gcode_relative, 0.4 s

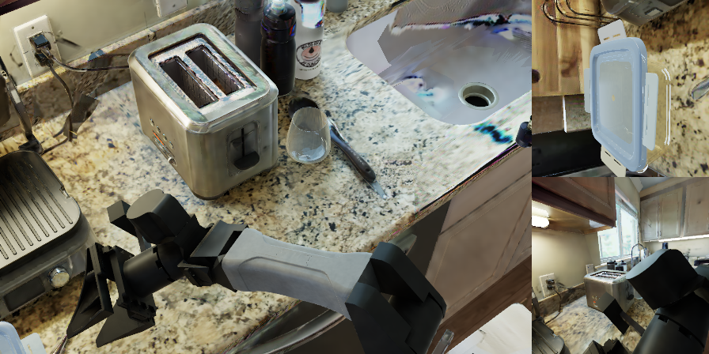R 314 283 149, 33 83 -46, -6 -47 -88, 61. Camera -186 355 1025, 51 -38 -77, -60 -80 0

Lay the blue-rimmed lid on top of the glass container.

M2
